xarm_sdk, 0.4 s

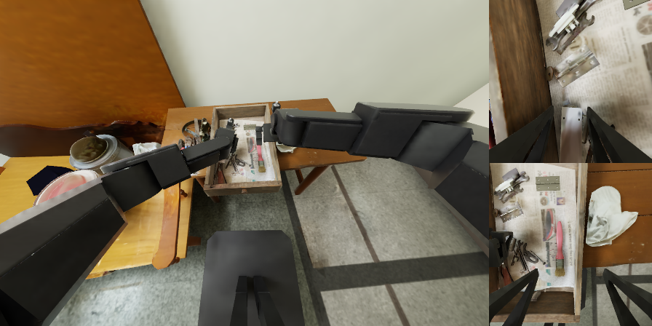R 567 -86 148, 34 2 -94, 4 -100 0, 99. L 627 121 39, 42 15 -90, -15 -96 -23, 48. Base. Camera 214 27 574, 51 0 -86, -1 -100 -1
right.set_servo_cartesian([567.4, -86.4, 147.8, -179.7, -19.7, 2.3])
right.set_gripper_position(841)
left.set_servo_cartesian([626.9, 120.5, 39.1, -165.4, -22.3, -14.6])
left.set_gripper_position(412)
base.move(0.0, 0.0, 0.0)

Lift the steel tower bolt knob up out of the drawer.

right.set_servo_cartesian([567.6, -86.3, 147.8, -179.7, -19.7, 2.3])
left.set_servo_cartesian([629.1, 121.5, 32.2, -165.4, -22.2, -14.5])
left.set_gripper_position(409)
base.move(-0.3, -0.1, 0.0)
